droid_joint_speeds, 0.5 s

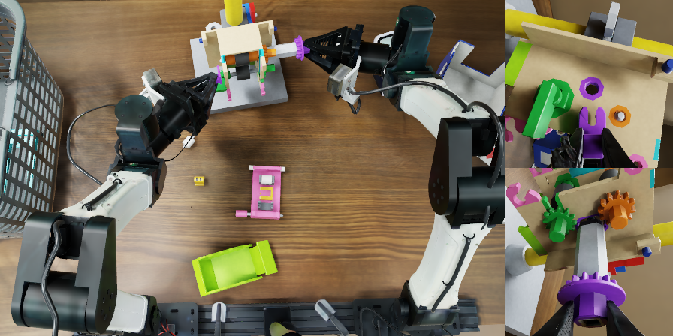R joints 1 124 80 22 -72 -99, 501 -80 181, 26 96 -12, 24 5 97, 23. L joints -7 95 38 44 31 -95, 430 113 190, 78 -60 -17, 24 4 97, 11. Camera 44 41 903, 29 0 -96, -2 -100 0

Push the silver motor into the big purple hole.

[0.04, 0.00, -0.02, 0.06, 0.03, 0.04, 1.00, 0.00, 0.00, 0.00, 0.00, 0.00, 0.00, 1.00]
